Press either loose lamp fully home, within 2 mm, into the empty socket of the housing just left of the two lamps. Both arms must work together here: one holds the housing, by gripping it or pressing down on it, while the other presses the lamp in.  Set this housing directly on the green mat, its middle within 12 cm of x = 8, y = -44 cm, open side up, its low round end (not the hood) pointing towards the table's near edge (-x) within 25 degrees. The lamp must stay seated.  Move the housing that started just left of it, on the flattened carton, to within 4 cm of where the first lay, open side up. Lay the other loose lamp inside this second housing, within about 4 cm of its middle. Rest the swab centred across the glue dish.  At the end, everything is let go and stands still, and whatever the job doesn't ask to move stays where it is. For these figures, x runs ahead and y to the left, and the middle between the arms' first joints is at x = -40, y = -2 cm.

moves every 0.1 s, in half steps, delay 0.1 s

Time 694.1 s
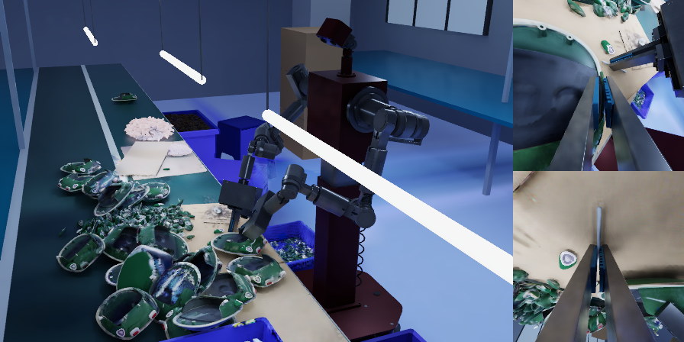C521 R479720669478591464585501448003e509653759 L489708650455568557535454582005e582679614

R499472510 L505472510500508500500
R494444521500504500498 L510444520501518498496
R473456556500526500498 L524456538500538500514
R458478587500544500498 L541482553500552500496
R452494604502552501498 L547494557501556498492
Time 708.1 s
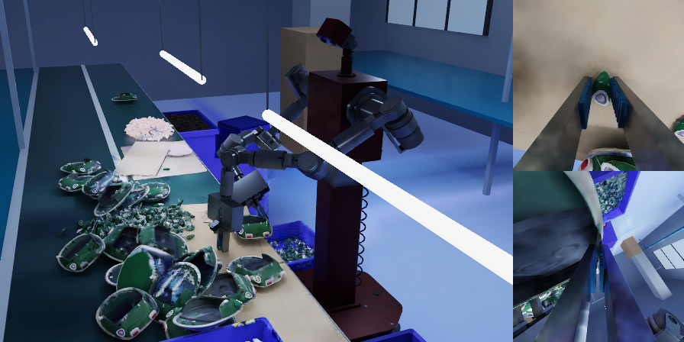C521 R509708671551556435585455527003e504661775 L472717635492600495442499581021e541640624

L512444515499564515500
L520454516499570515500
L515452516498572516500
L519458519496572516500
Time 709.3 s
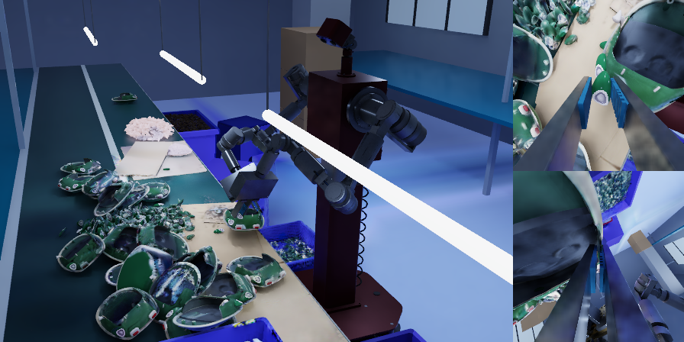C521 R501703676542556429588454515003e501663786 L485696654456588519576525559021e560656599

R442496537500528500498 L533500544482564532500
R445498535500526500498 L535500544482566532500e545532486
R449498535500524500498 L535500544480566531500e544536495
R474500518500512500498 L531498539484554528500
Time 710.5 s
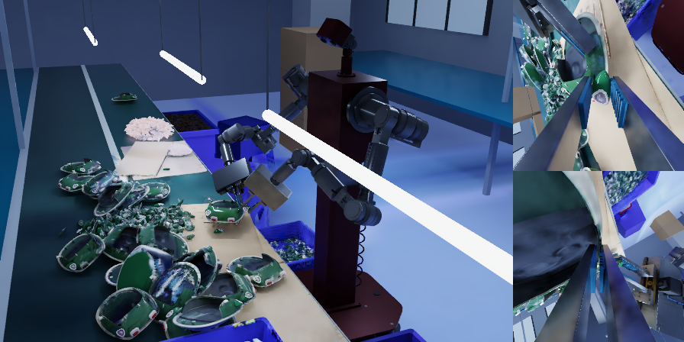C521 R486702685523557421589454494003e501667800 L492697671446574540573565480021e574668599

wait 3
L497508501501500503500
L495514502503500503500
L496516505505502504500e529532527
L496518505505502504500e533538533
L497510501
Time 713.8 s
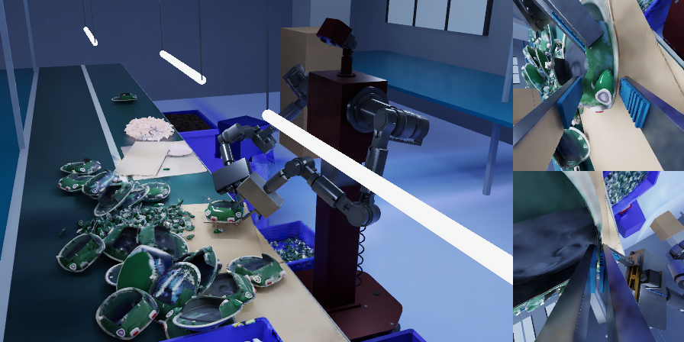C521 R486702685523557421589455494003e501667800 L485703674443570544570569482043e579677610

L520478486e511504500
L520480486
L511488493
L503500497
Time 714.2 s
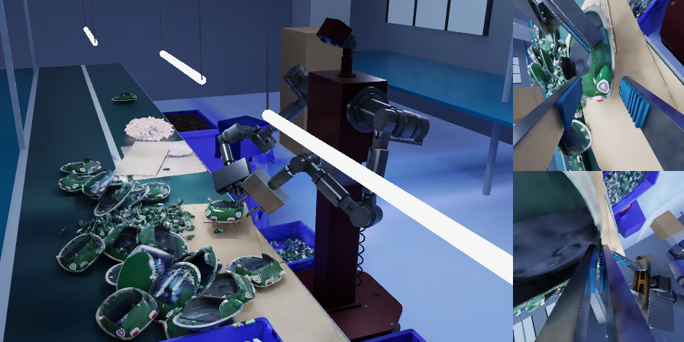C521 R486702685523557421589454494003e501667800 L488698671442569543570569482043e580677609

hold
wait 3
R485496529500512500498 L514476486502498494500
R472492560500524500498 L525452471505494491500
R458494589498534499498 L525468430514480473500
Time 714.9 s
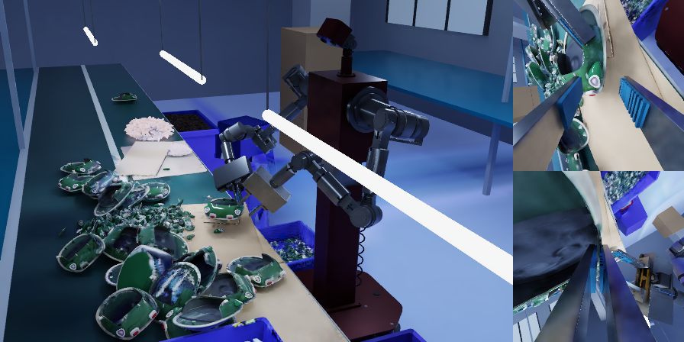C521 R484700689519556419588454489003e502668805 L491696669444571544572567484043e580676607

R450492599497538501498 L526496399523466453500
R445496606499540502498 L524504385525460447500
R448502604498538499498e566520577 L523504387526460450500
R448506604498538499498e572518566 L525504390526462450495
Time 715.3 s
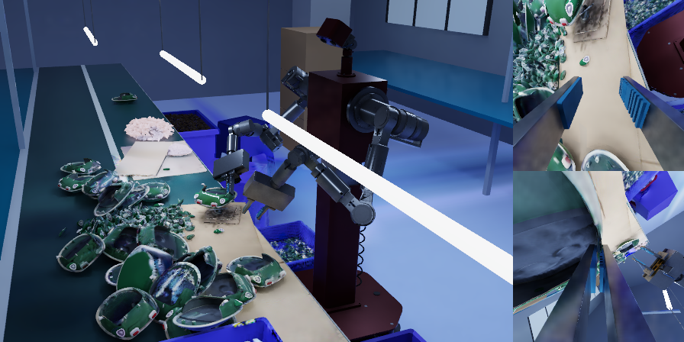C521 R474699709495555416581453465003e512672825 L496694648459580544591540514043e578669598

R448508604498538499498 L523504387527462448495
R446508604497538501498 L523504389527460448500
R446508604498538499498 L523504389527460448500
R448508603498538499498 L524502392527462448500
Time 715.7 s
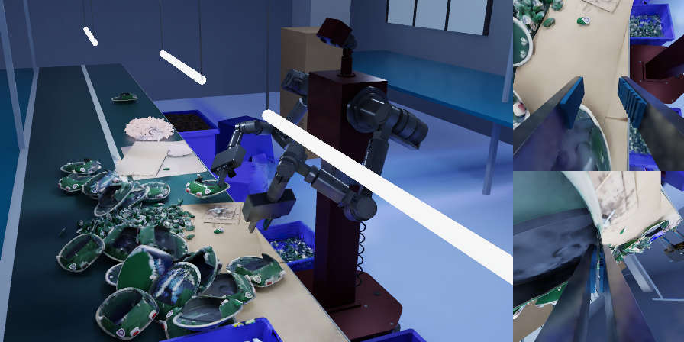C521 R462700731472553420567452444003e526674838 L502696624478583551589497545040e576660589

R446506604497538501498e568508522 L523502389527460448500
R450514597498536499498e562512510 L518500409522466457495
R455520590498534499498 L514498426518474466495
R470534561500522500498 L505496462511488483500
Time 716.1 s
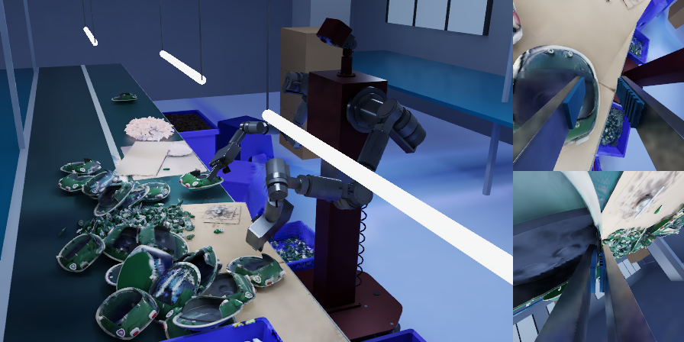C521 R450702753450552430549451428003e539675843 L506697602491578562566458562037e570647583

R487548531500510500498 L501496492
R494534511
R499522502
R500510500500500500530
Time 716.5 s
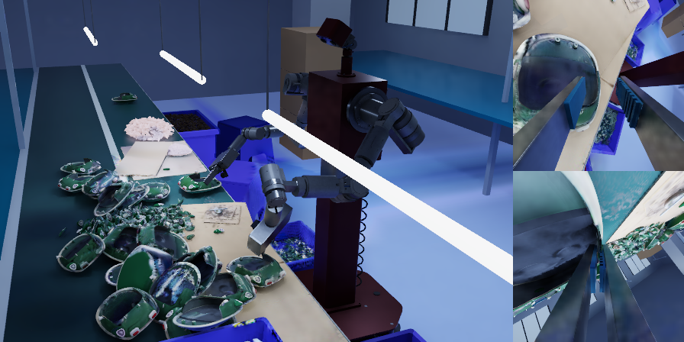C521 R447709759445551434544451425003e544676843 L507697599493577564562453563036e567642582

R500502500500500500530
R500500500500500500513
hold
hold
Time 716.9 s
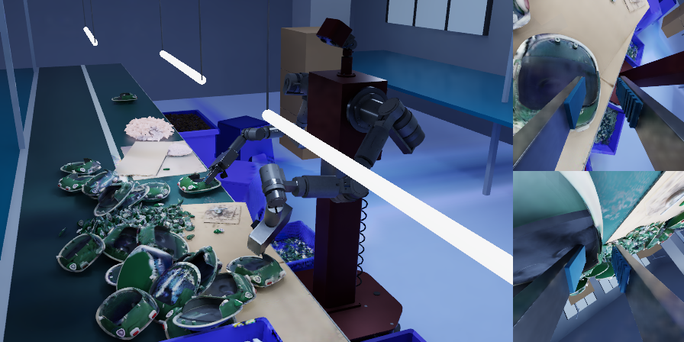C521 R447709759444551434544451425032e544676844 L507697599493577564562453563036e568643582

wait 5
R512482515505502498500 L499522510499498502500
R523466531508504494500 L498546523497496503500
R528454542508502496500 L505554527
R529448542507502498500 L507552528
R525454537 L505540523
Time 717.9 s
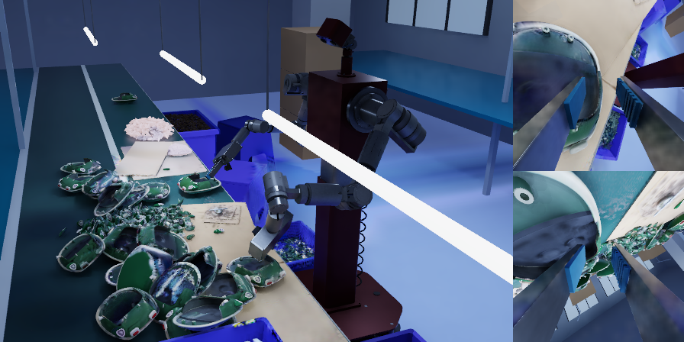C521 R452702766445556438541453422032e546674848 L508705604491577563562455564036e571650584

R523458531 L503528516
R513476517 L502514507500498500465
R504496506 L501504503500498500465
L500500500500500500488
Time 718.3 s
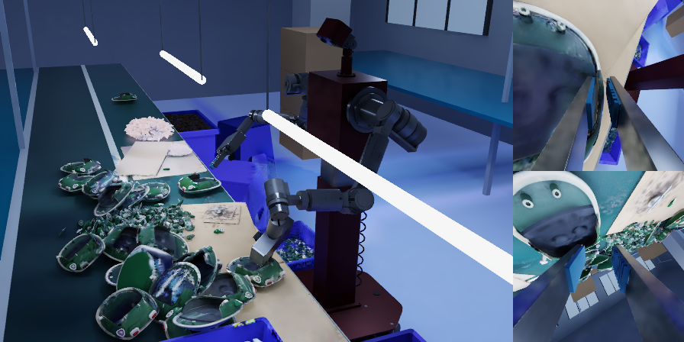C521 R455695771444556439541455421032e549670853 L508710607491577563561455565008e572653586

hold
hold
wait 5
L503484520503498499498
L509468539503494499498
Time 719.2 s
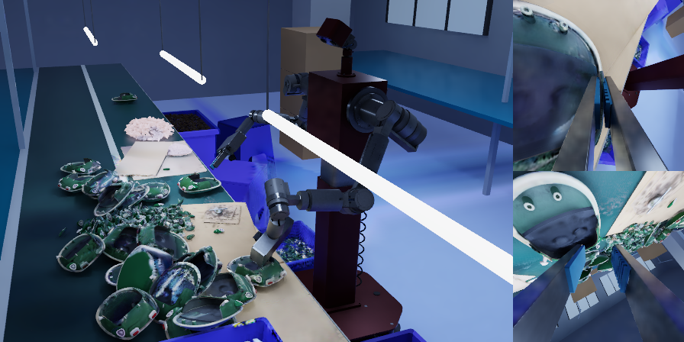C521 R455695771444556439541455421032e549670853 L508710608491577563561454565003e573654586

L489470566501490498498
L466474590500488500498
L456480599501488503498
L456488599502486501498
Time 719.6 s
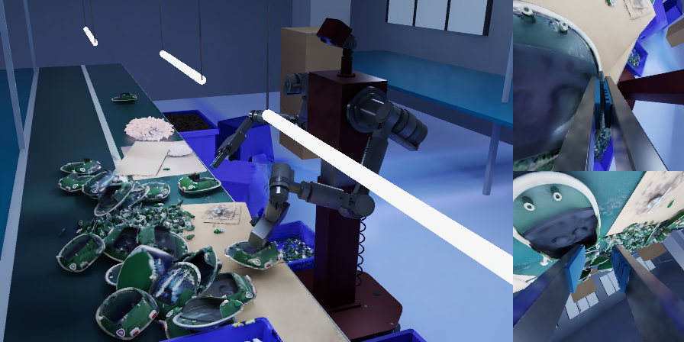C521 R455695771444556439541455421032e549670853 L504703623486577562555454570003e574660591

L456496599500486500498
L456502599500486500498
L468520571500490500498
L479534548499494502498
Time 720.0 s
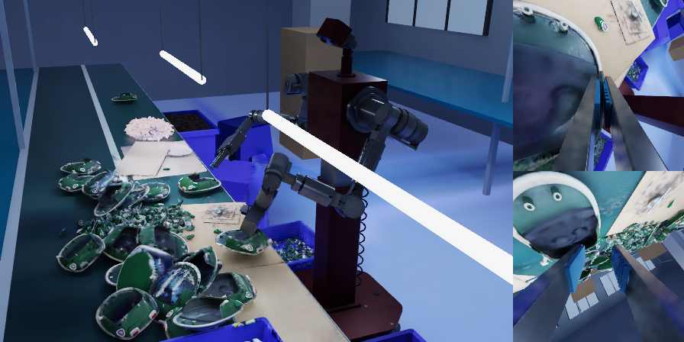C521 R455695771444556439541455421032e549670853 L495703643480577561547454575003e570665601

L491530520
L497520508
L500508500500500500530
L500502500500500500530
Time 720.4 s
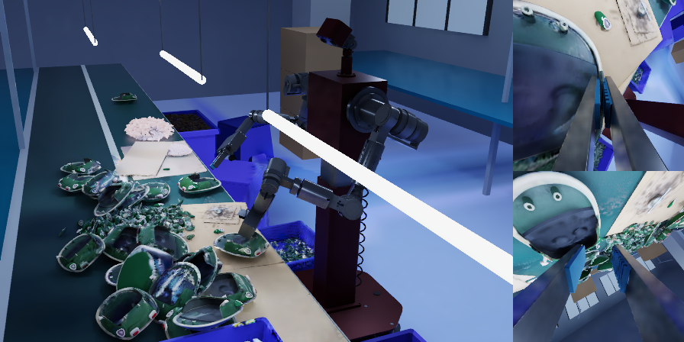C521 R455695771444556439541455421032e549670853 L493709647479577560546454576012e570668605

L500500500500500500513
hold
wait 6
L500472483
L499444468
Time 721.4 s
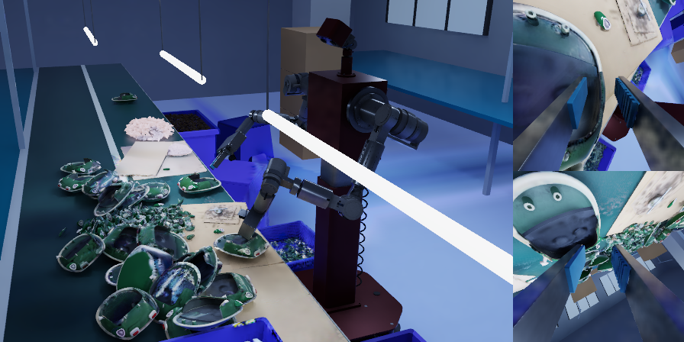C521 R455695771444556439541455421032e549670853 L493708646479577560546454576032e569667605

L473460499486514503505
L449486537472526507505
L435510570464534511508
L432530582460538511507
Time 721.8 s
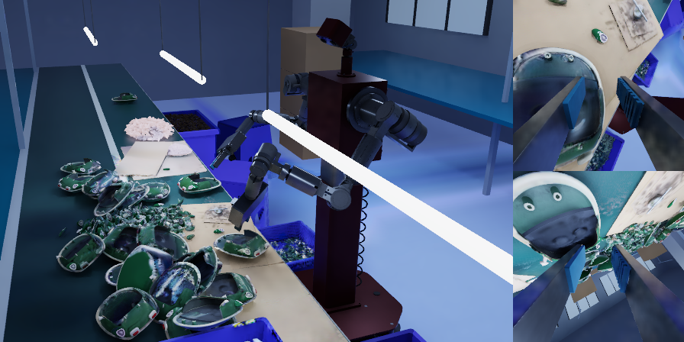C521 R455695771444556439541455421032e549670853 L486702649483584551557466575039e559659607

L430534590460538511509
L425532590460538511507
L438526578467532509506
L450518563473526510500
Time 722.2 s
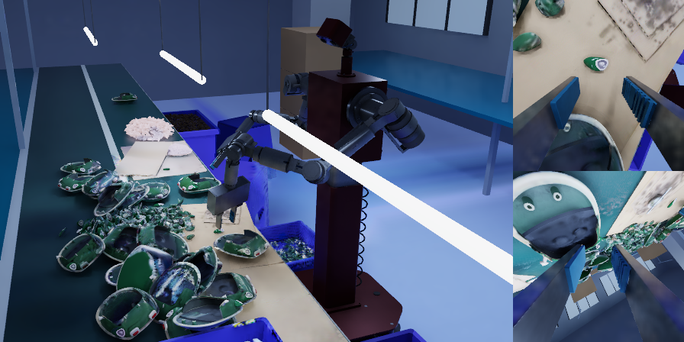C521 R455695771444556439541455421032e549670853 L471710667487595529578491562052e543644626

L473510535485514505500
L491496514e492478512
Le498494493
hold
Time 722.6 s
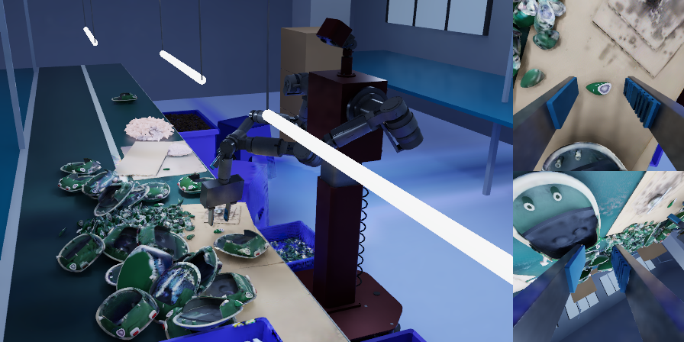C521 R455695771444556439541455421032e549670853 L466712673487597522584499555054e538634638

hold
hold
L499516497
L498534495500498500500
L498536493
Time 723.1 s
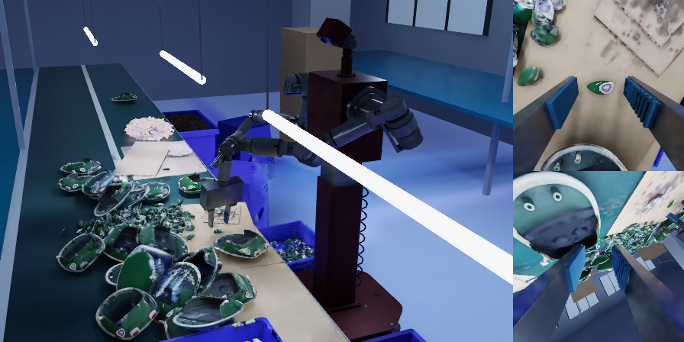C521 R455695771444556439541455421032e549670853 L466714672486597521583500556054e538634638

L498530499
L499520502
L499514502
L500508500
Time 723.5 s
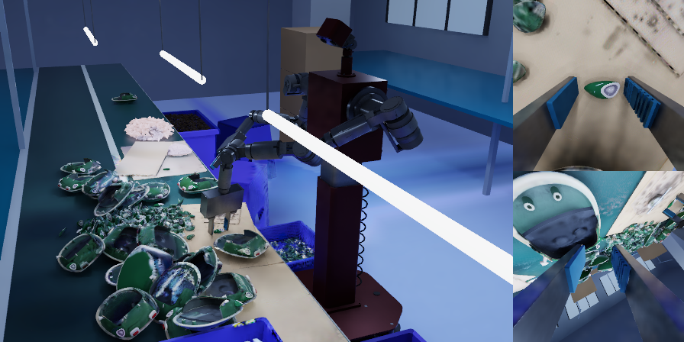C521 R455695771444556439541455421032e549670853 L466720672486597521583499556054e537633639

hold
L498500499500500500495
L498500499500500500495
L500500500500500500493
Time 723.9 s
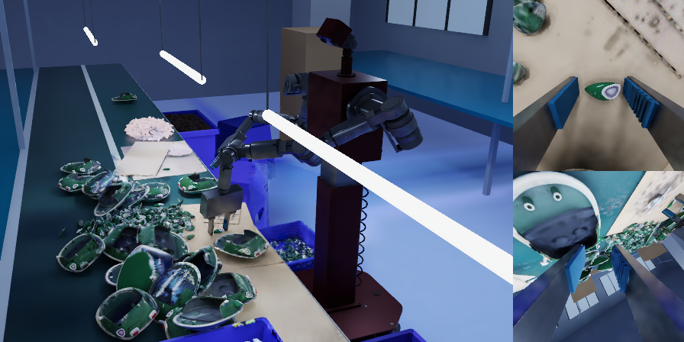C521 R455695771444556439541455421032e549670853 L466720672486597521583500556051e537632640

L500500500500500500493
L500500500500500500493
L500500500500500500493
L500500500500500500493
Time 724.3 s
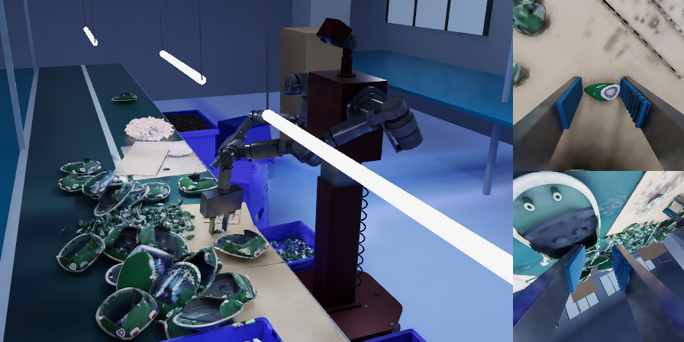C521 R455695771444556439541455421032e549670853 L466720672486597521583500556043e537632640

L500500500500500500493
L500500500500500500493
L500500500500500500495
L500500500500500500495
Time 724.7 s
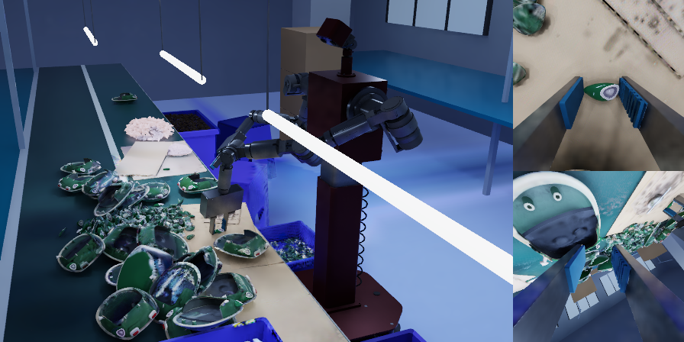C521 R455695771444556439541455421032e549670853 L466720672486597521583500556041e537632640

L500500500500500500506
hold
hold
hold
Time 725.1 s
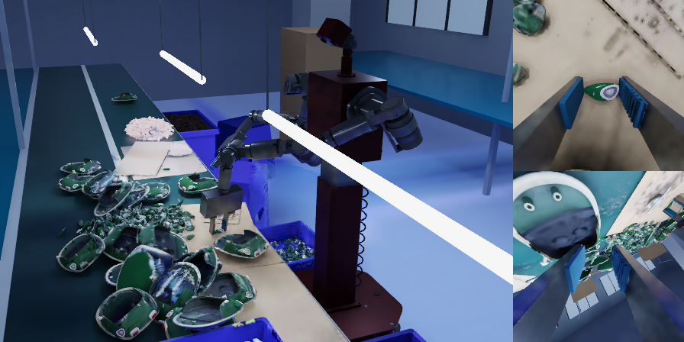C521 R455695771444556439541455421032e549670853 L466720672486597521583500556041e537632638

L502472494
L504442489
L523450449
L537464414
L546476395e538550401
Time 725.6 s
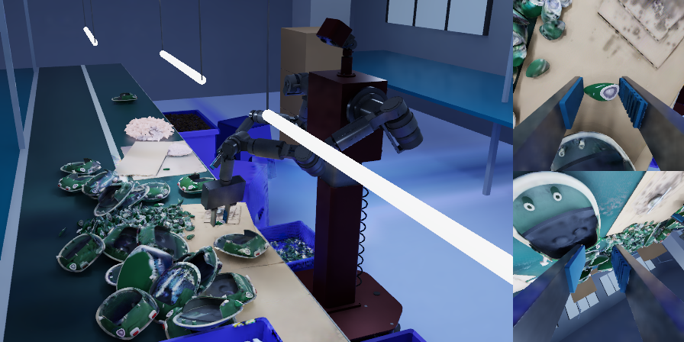C521 R455695771444556439541455421032e549670853 L468710666485596522583500556041e539636626

L543474398e542542417
L542476400
L542476407
L526506439
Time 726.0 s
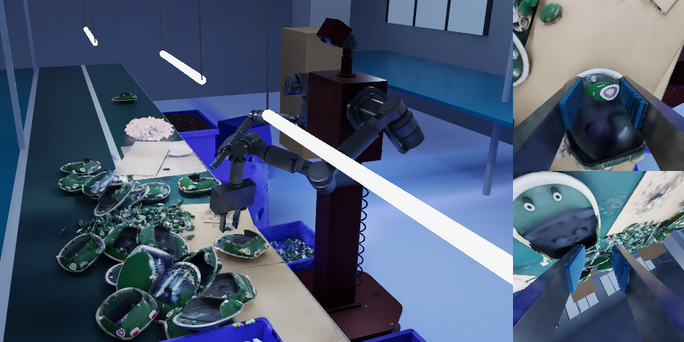C521 R455695771444556439541455421032e549670853 L478705645486597521583500556041e547643608

L513538469
L505536491
L501520496
L500508500500500500514
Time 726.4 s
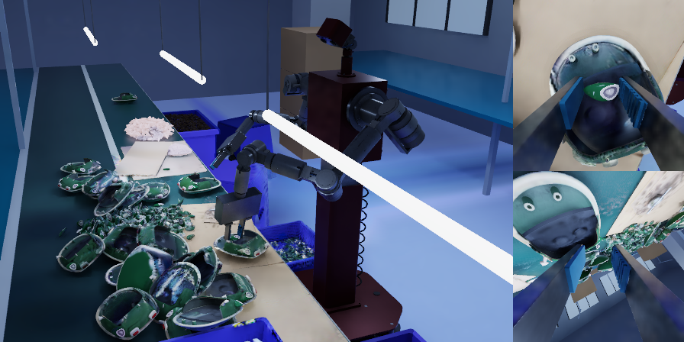C521 R455695771444556439541455421032e549670853 L481710639486597522583499556041e551646602

L500502500500500500510
hold
hold
hold
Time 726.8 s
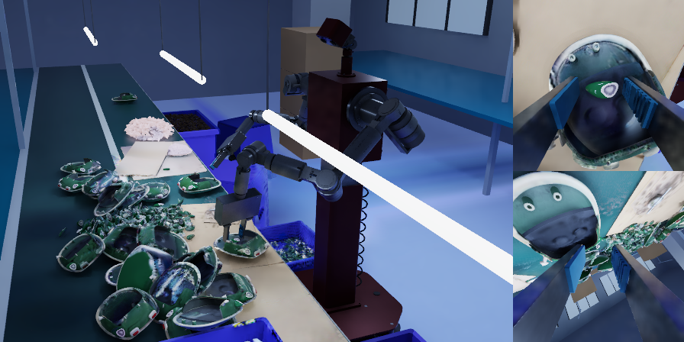C521 R455695771444556439541455421032e549670853 L481711639486597522583499556051e551646602

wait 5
L500470500
L500440500
L506420496
L518416492
L527426490
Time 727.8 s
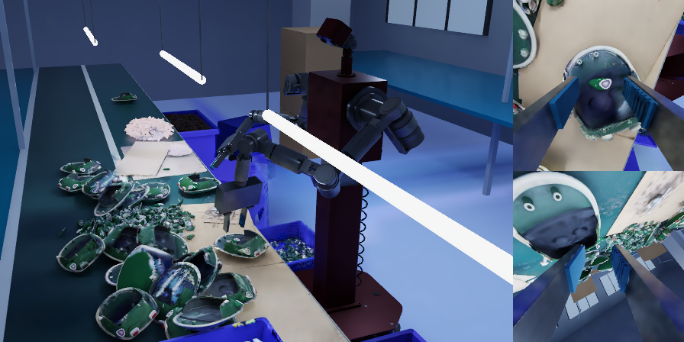C521 R455695771444556439541455421032e549670853 L482698638486597521583500556051e550641600

L532438488
L520468492
L505492498
hold
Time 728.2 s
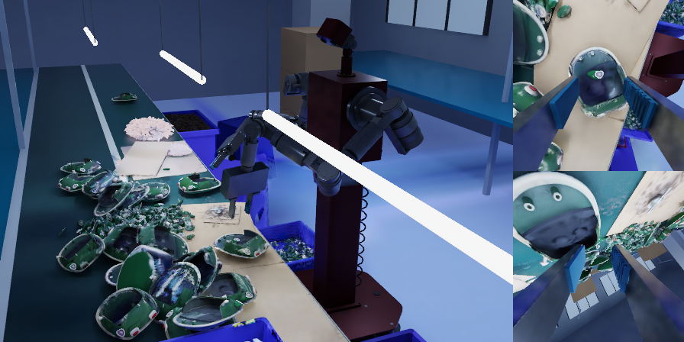C521 R455695771444556439541455421032e549670853 L486687636486597521583500556051e551638596

hold
hold
hold
hold
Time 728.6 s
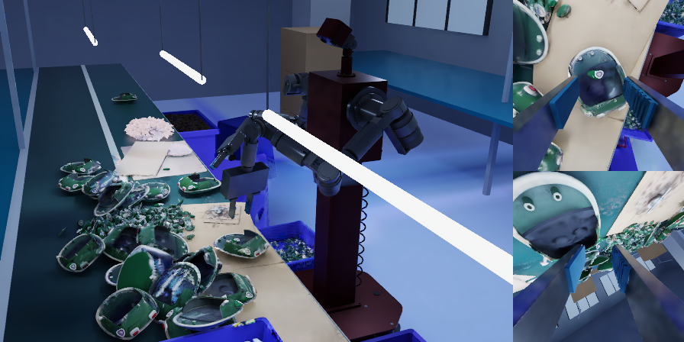C521 R455695771444556439541455421032e549670853 L486688636486597521583500556051e551638596

hold
hold
hold
hold
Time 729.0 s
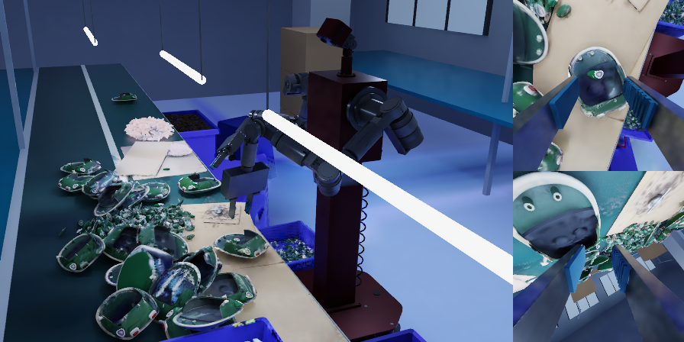C521 R455695771444556439541455421032e549670853 L486688636486597521583500556051e551638596

hold
hold
hold
hold
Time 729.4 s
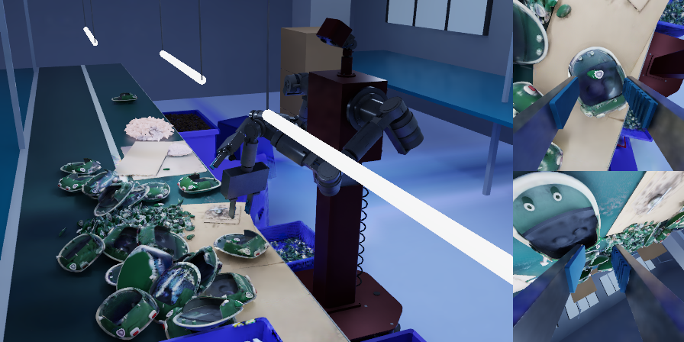C521 R455695771444556439541455421032e549670853 L486688636486597521583500556051e551638596

done
